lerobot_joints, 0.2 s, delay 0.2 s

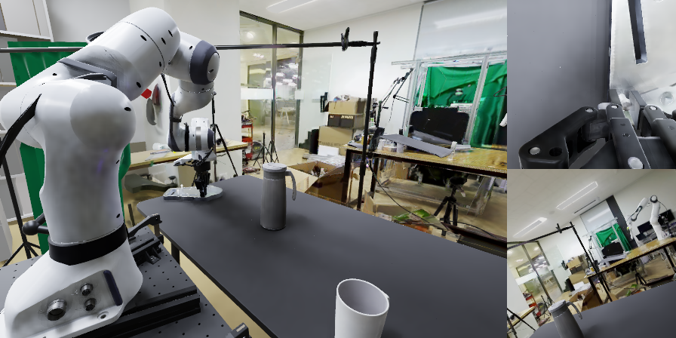R joints 23 52 23 -97 -28 142 110, 470 462 41, -3 0 -100, 77 64 -2, 13. Camera -21 -492 456, 62 74 -27, 77 -64 0
{"j1.pos": 22.7, "j2.pos": 51.7, "j3.pos": 23.5, "j4.pos": -96.7, "j5.pos": -27.5, "j6.pos": 141.8, "j7.pos": 110.0, "grip.pos": 15}

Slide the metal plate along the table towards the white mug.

{"j1.pos": 16.9, "j2.pos": 43.2, "j3.pos": 23.4, "j4.pos": -109.2, "j5.pos": -28.2, "j6.pos": 146.5, "j7.pos": 106.5, "grip.pos": 0}
